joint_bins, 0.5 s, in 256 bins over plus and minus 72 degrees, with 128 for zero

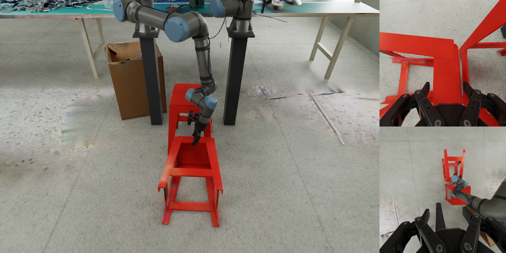R joints 113 -68 -124 -79 85 25, -356 -284 219, -5 10 -99, 5 99 10, 88. L joints 142 -183 -75 -25 76 146, -492 -2 -507, -4 34 -94, 100 -4 -6, 88. Camera -1612 -3 553, 76 2 -64, 1 -100 -1

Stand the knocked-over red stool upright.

128 128 128 128 128 128 255 128 127 129 128 128 128 255
